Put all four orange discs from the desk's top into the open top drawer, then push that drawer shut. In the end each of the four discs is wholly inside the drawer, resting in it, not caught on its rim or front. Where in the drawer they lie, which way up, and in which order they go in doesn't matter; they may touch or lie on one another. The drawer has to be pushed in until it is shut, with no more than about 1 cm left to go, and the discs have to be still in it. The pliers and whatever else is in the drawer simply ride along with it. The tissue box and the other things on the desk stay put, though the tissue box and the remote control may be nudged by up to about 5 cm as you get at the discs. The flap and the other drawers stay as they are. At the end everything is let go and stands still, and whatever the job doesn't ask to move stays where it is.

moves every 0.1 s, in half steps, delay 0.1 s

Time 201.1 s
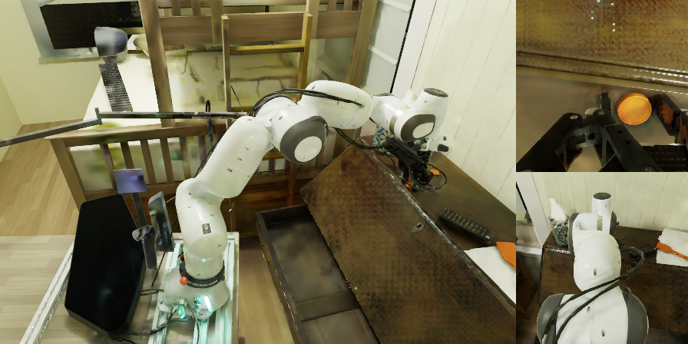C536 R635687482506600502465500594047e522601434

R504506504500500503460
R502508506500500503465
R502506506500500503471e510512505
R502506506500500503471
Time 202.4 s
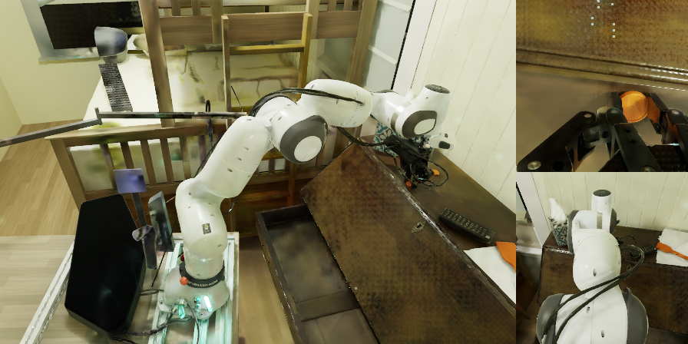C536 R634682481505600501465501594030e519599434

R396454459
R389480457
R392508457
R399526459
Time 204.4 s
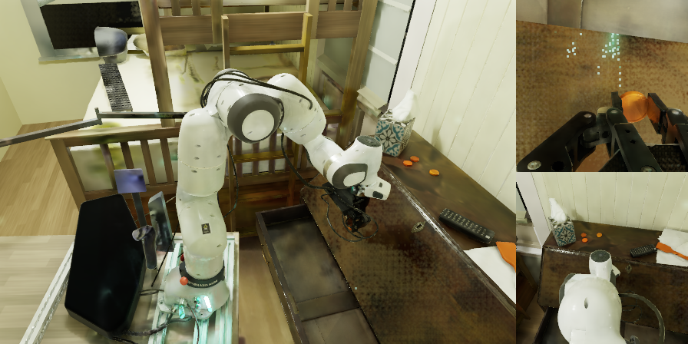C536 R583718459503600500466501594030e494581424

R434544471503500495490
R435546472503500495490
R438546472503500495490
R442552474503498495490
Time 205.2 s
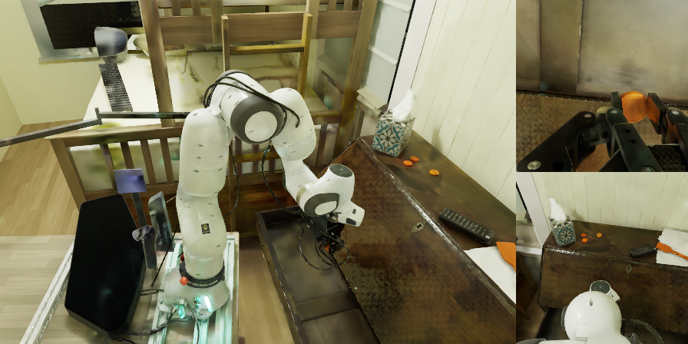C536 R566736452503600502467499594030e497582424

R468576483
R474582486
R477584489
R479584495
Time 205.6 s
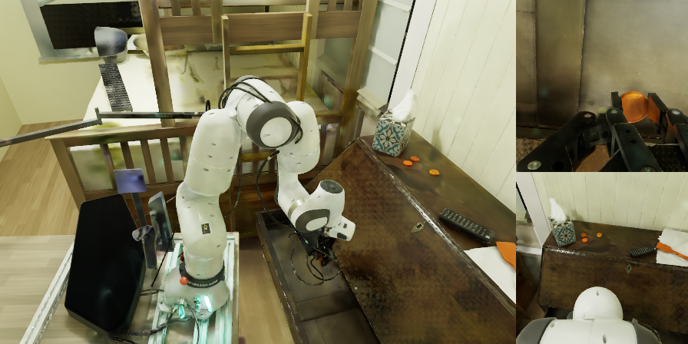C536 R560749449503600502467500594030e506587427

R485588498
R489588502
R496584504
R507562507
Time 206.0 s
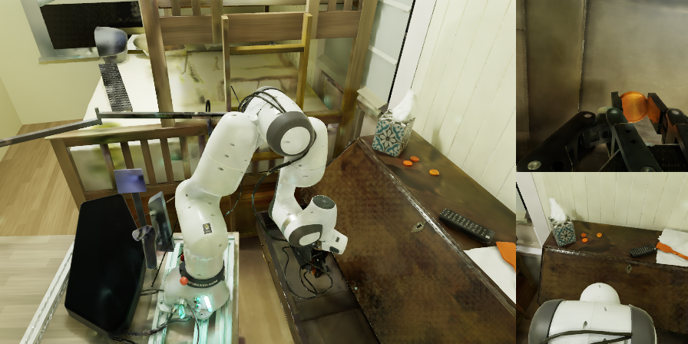C536 R555763446503600501467500594030e517596432

R512554511
R515544511
R516538512
R513534512
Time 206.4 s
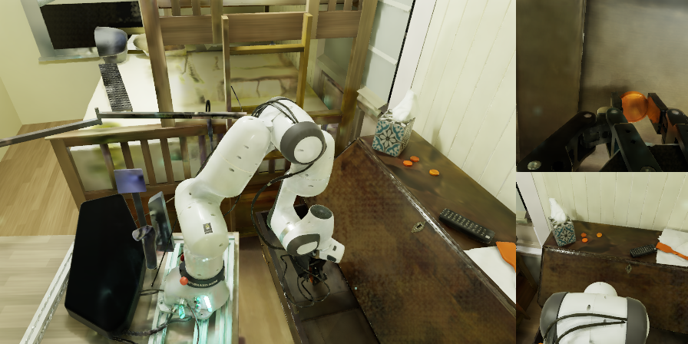C536 R555771446503600501467500594030e524604434

R513528512
R513524512
R512520513
R512516513
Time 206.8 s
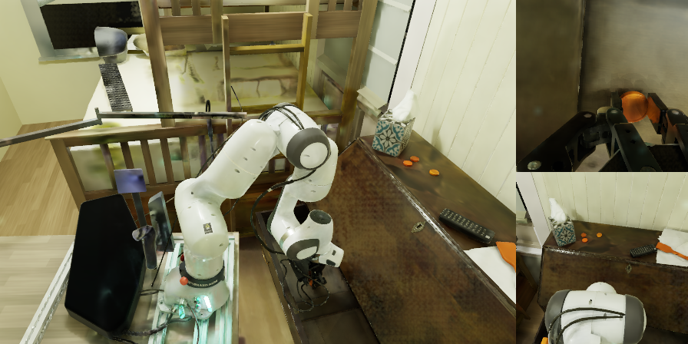C536 R555776445503600501467500594030e527608436

R512516513
R512512513
R512508513
R512502513
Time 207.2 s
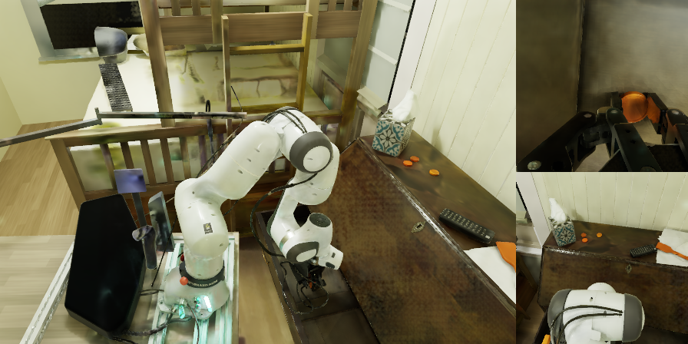C536 R555778445503600501467500594030e529611437

R512500513
R512500513
R512500513
R509500510
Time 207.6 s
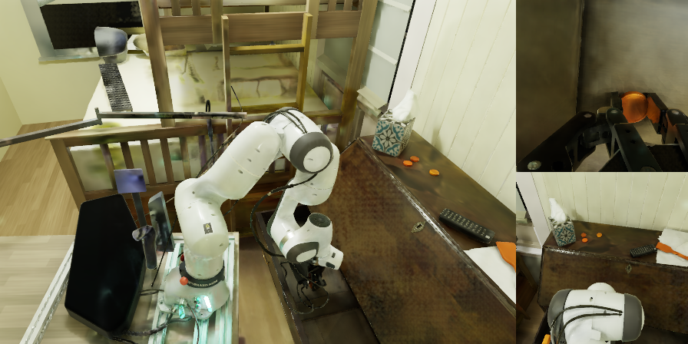C536 R556779446504600501466500594030e529611437

R505500509
R501500504
hold
hold
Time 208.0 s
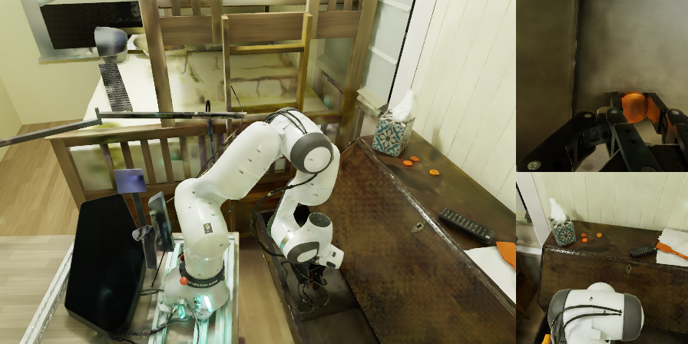C536 R557779447505600502466500594030e529611437

hold
R500500500500500500519
R500500500500500500518
R500500500500500500519
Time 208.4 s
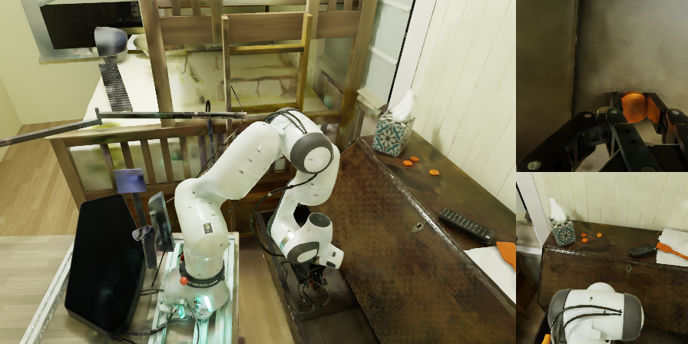C536 R557779447505600502466500594034e529611437

R500498500500500500511
hold
R500496500
R500496500
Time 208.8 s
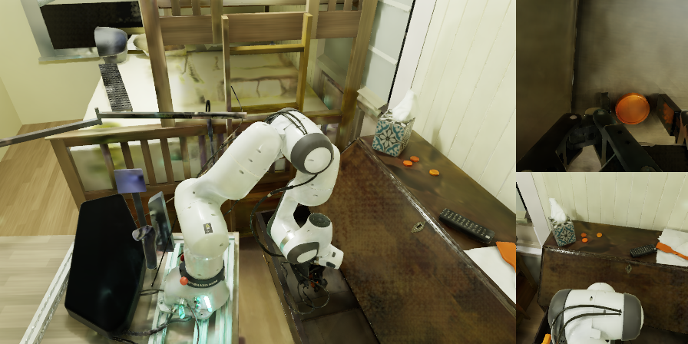C536 R556779447505600502466500594049e529611437

R500496500
R500496500
R500496500
R500496500
R500496500
R501468501
R500440503
R501400504
R494370505
R495348510
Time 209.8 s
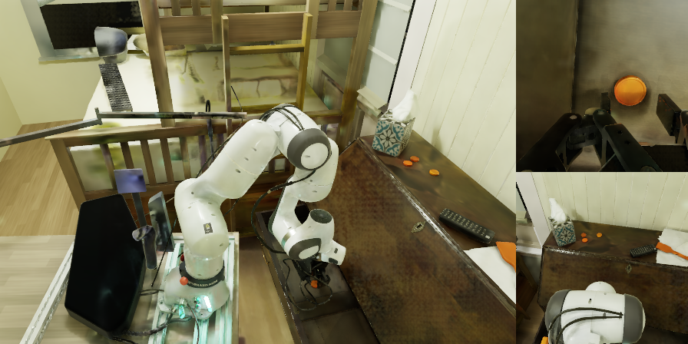C536 R559773448507600503466500594049e525606435

R495338512
R503340516
R509344516
R520354517
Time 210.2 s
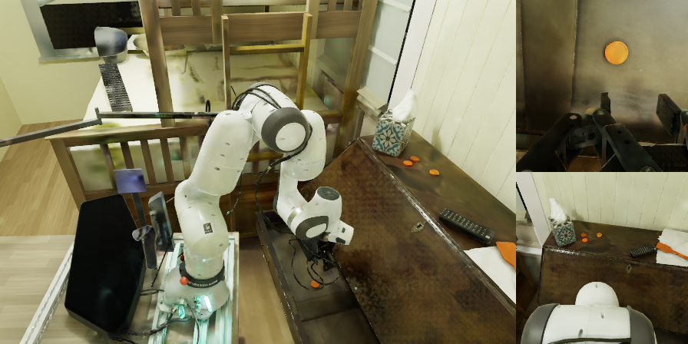C536 R564749453507600503465500594049e508589429

R529362520
R542372529500502503500
R556380536501502501500
R564388542501500499500
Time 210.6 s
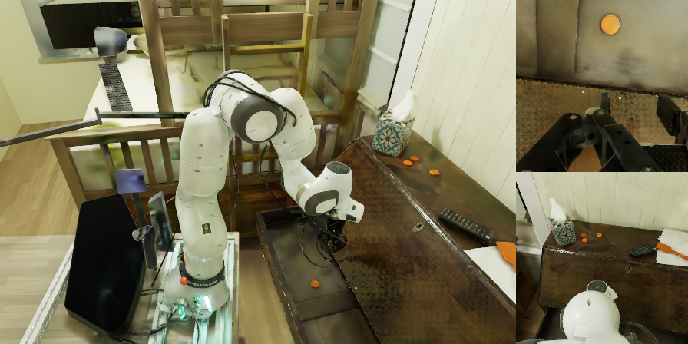C536 R570731456508600502466501594049e495582424

R570396545501500499500
R572400548503500497500
R574402550503500497500
R575402551504500496500
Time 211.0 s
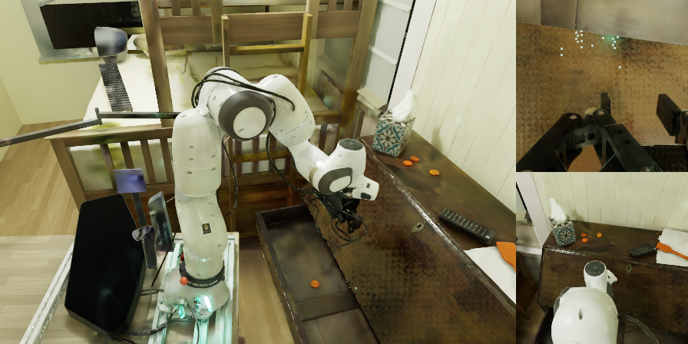C536 R584713463514599503465502594049e489579423

R575402554504500496500
R575402554506500495500
R575404557506500495500
R577408557506500495500
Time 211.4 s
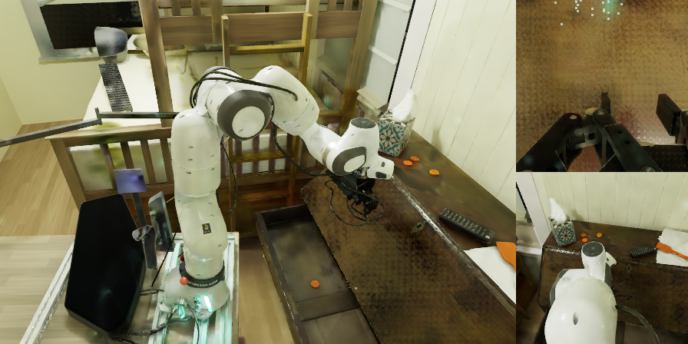C536 R596699470520598506465502594049e489579423

R582412559504500496500
R591422561504500496500
R603434561504500496500
R603456558503500497500
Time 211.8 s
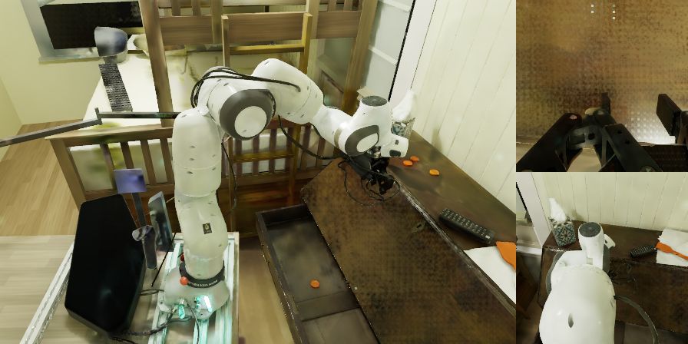C536 R610682478528596509466501594049e491580424

R600472553501500499500
R594484548501498499500
R594492545
R594496545500498500500
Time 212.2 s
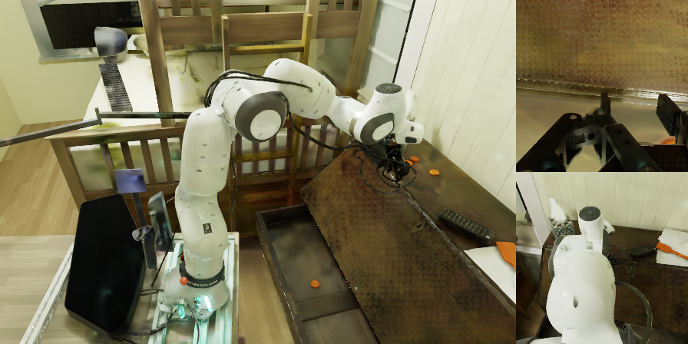C536 R623676485531594511466500594049e499584427

R592498544
R598504544500498500500
R601508544
R600512543500498500500
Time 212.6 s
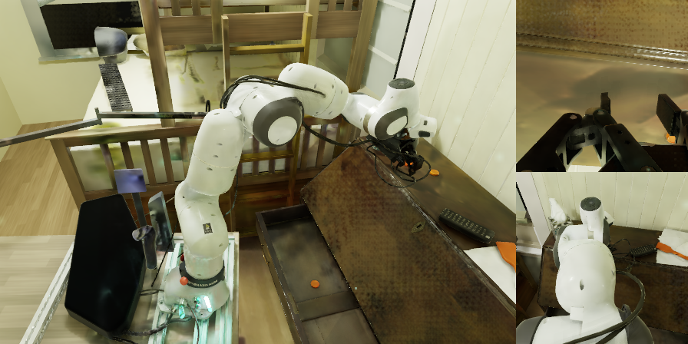C536 R634674489534593512466500594049e507589430

R602514543
R601516541
R598516538
R578516530
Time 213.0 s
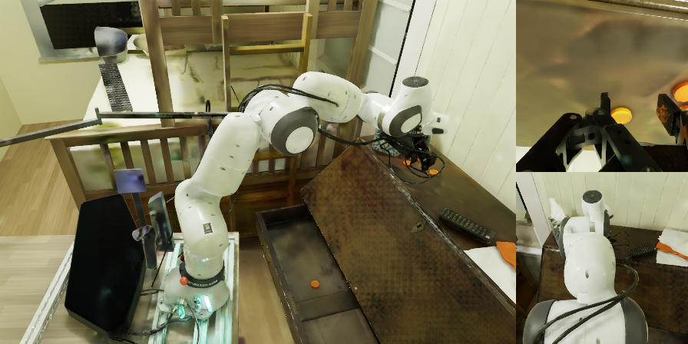C536 R648674495535593513466500594049e518598435

R569516527
R561514523
R555512523
R550512520
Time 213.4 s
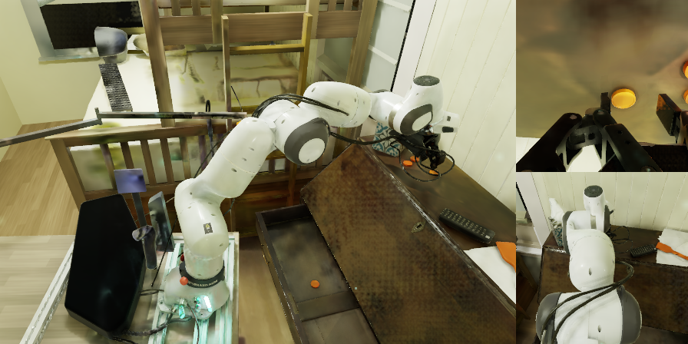C536 R656675498535593513467499594049e525606438

R543512515
R538514512
R533514510
R532512509
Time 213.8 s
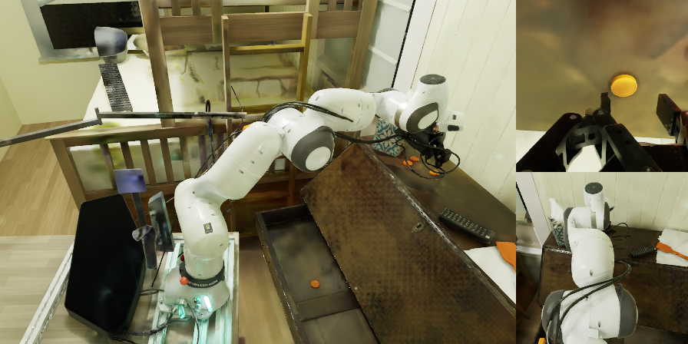C536 R660675500534593513467499595049e529613440

R529512509
R527512506499494501500e526556520
R520512504497494500500
R512514505499494501500
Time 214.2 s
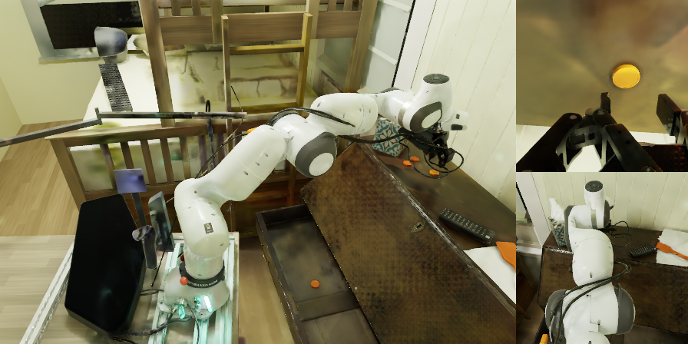C536 R664675500536593511468501595049e531617442

R507512507500494503500
R504510507501494504500
R503512503502494506500
R500512503502494506500
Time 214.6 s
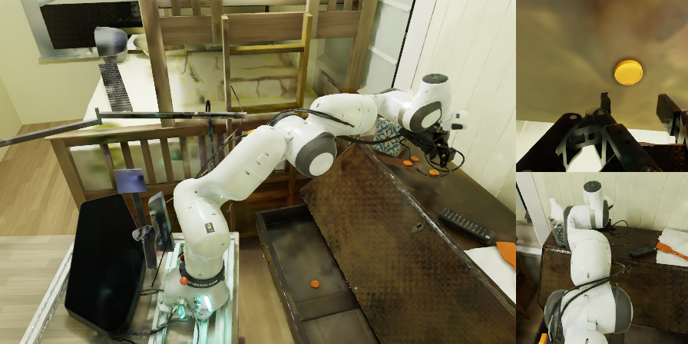C536 R664675501536593511468501595049e531619443

R503510503501494504500
R503508503
R501504501
hold
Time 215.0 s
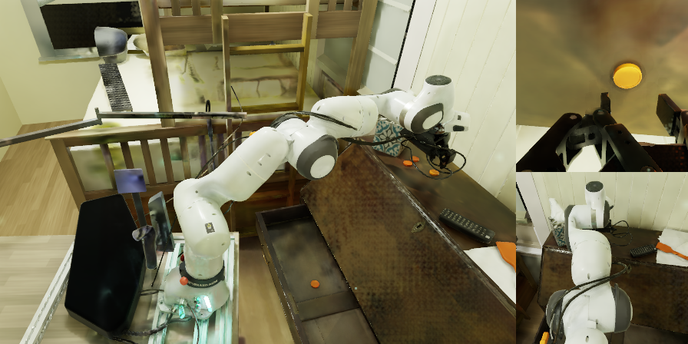C536 R665677502534593512465500594049e533621443

hold
hold
hold
hold
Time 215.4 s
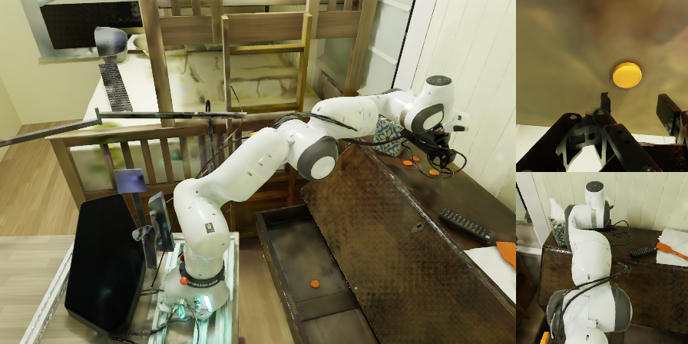C536 R665677502534593513465500594049e533622443

hold
R499516499
R497530497
R497540497
R500540497
R501534499
R503528500
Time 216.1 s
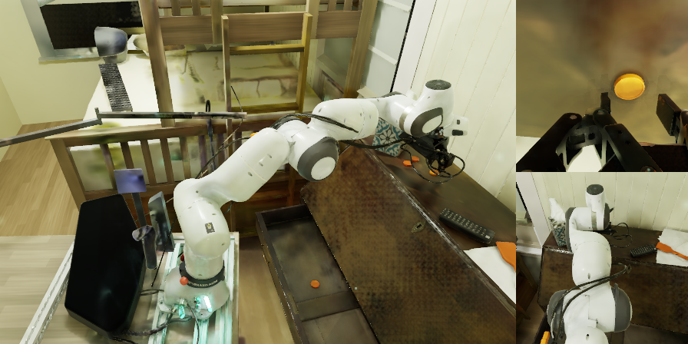C536 R664682501532594512465500594049e533622444

R503526500
R503524500
R503518500
R503518500
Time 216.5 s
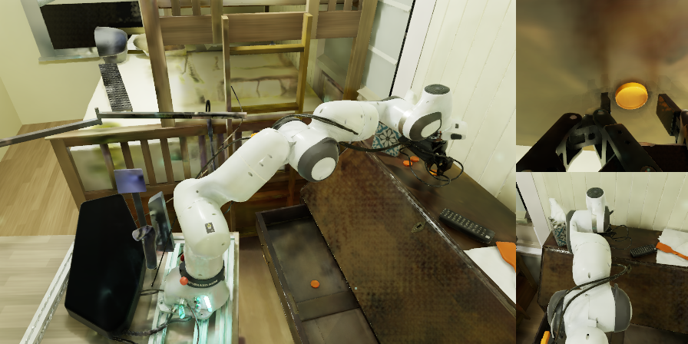C536 R664685501532594512465500594049e533622444

R503518500
R503516500
R503512500
R503508500
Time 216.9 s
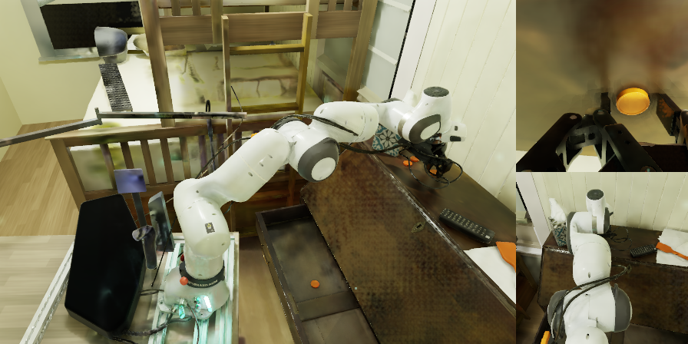C536 R664686501532594512465500594049e533623444

R503506500
R503504500
R500504500
hold
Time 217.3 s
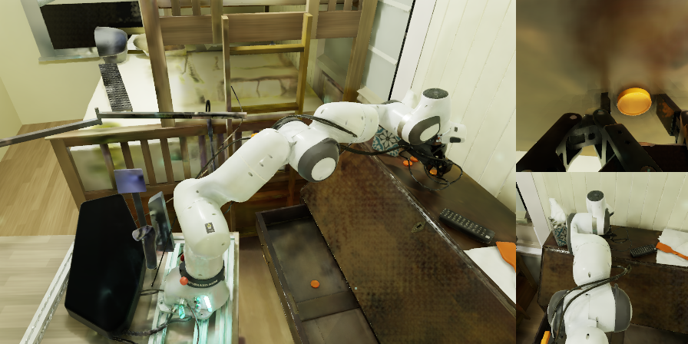C536 R665687501534593512465500594049e533623443

R493502498
R493502498
R493502498
R493502498
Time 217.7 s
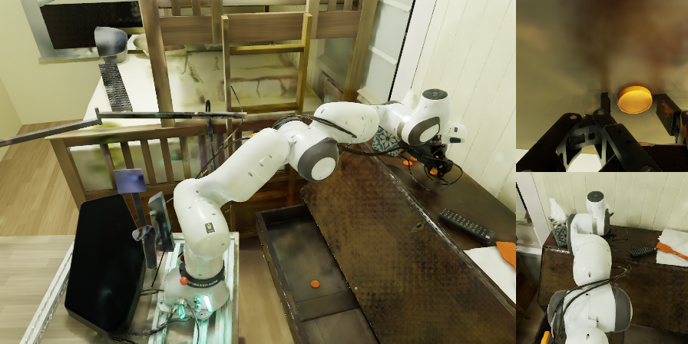C536 R665687501535593513465500594049e533622443

R493502498
R494502500500500503460
R496504498500500503460
R496504501500500503460
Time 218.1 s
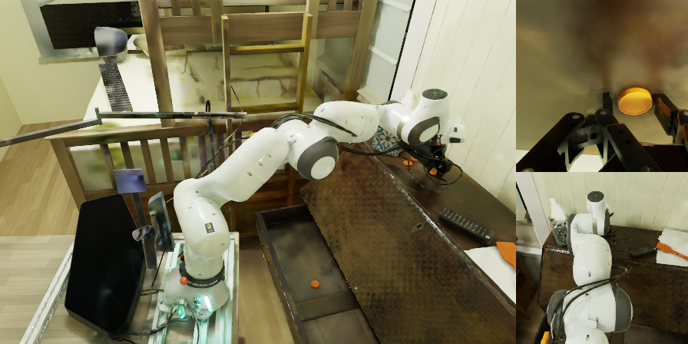C536 R665687501534593513465500594041e533621443

R496506504500500503465
R494508505500500503471
R494508505500500503471
R494508505500500503471
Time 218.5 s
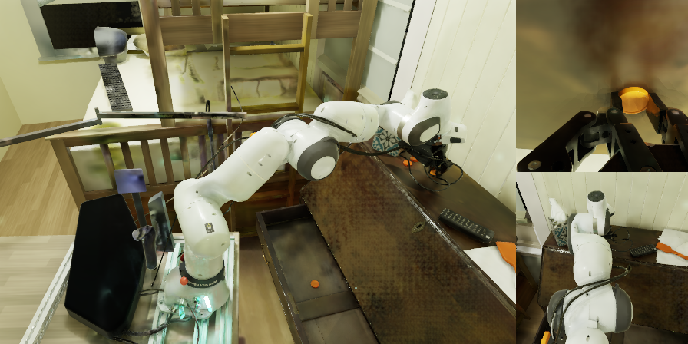C536 R665686501534593513465500594030e533621443

R494508505
R494508505
R496508504
R496508504
R494478502
R491450502
R459430491
R435410478
R413424465499500501490
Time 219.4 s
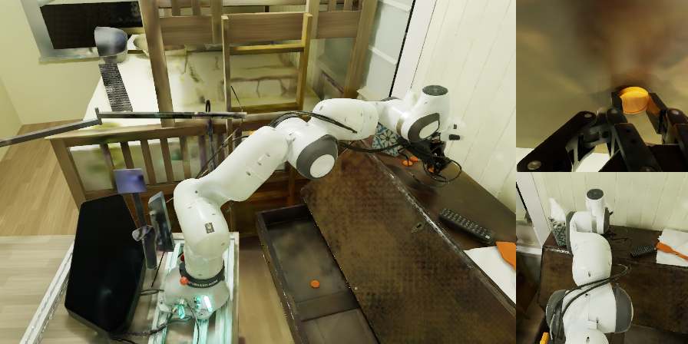C536 R662683501532594513465499594030e531618442

R399442459
R395462457499500501490
R396476456499500501490
R396482456499500501490
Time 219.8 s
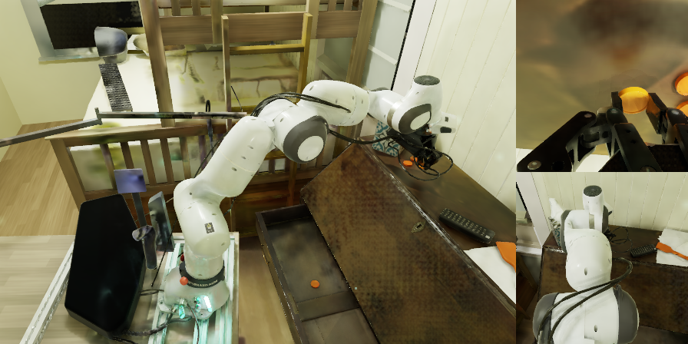C536 R649677497529595512463500593030e522603438

R400480457499500499490
R403484458499500499490
R406486458500500500490
R410490459500500500490
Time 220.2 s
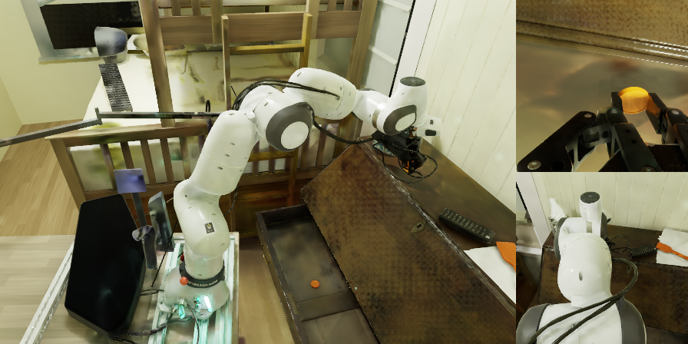C536 R631678492524597510462500592030e510592433

R414496461500498500490
R417504464500498500490
R421508466500498500490
R425514467500498500490
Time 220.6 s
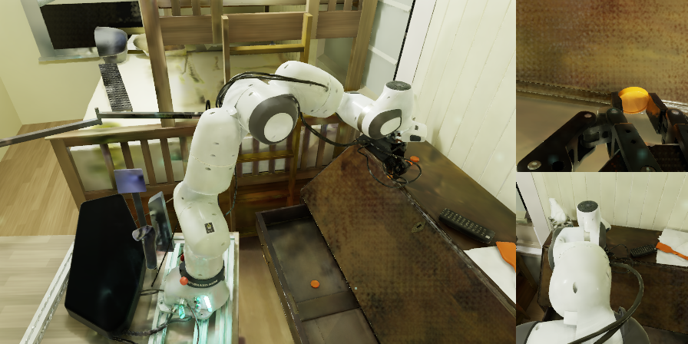C536 R617682486520598508461501592030e501585430

R431520468500496500490
R435522469
R439528471501496499490
R443532473501496499490
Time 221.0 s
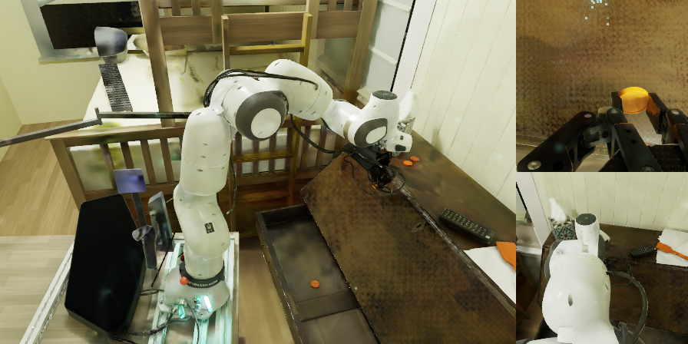C536 R606688482516599506460501592030e496582427

R448534474501494499490
R452538476501494499490
R454540479503494500490
R457540479503494500490
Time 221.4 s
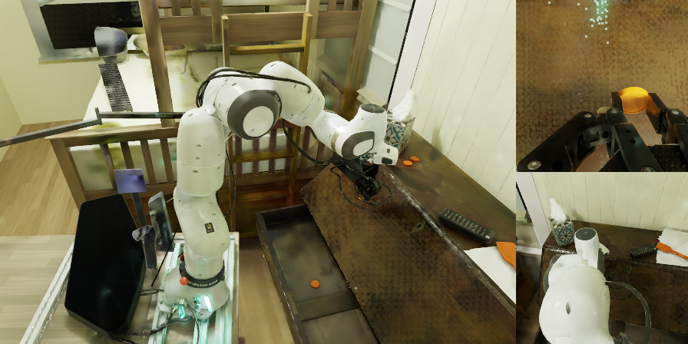C536 R595698478511599504458501591030e492581426

R460542479501494499490
R461542481501496499490
R463542482501496499490
R463542482
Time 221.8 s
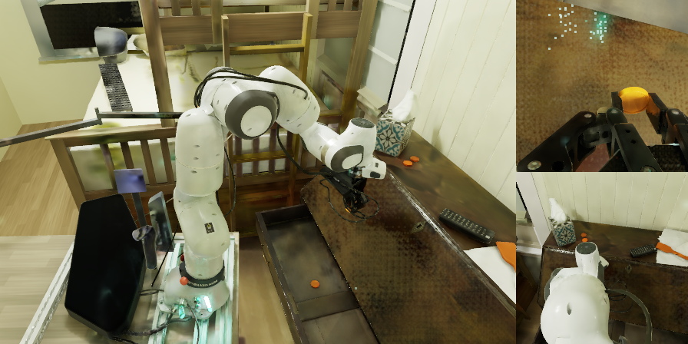C536 R583710473506600502457501590030e491580425

R463542482503494497490
R464542484503494497490
R466542482503496497490
R468544485503496495490
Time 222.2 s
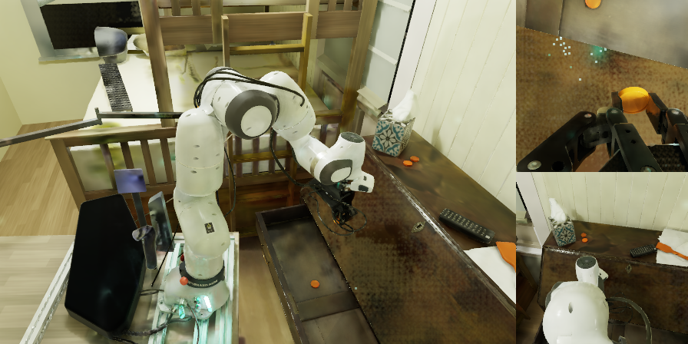C536 R573720469503600501455500589030e491580425

R470546487503496495490
R471552488503496495490
R475558490505496493490
R479562492503498492490
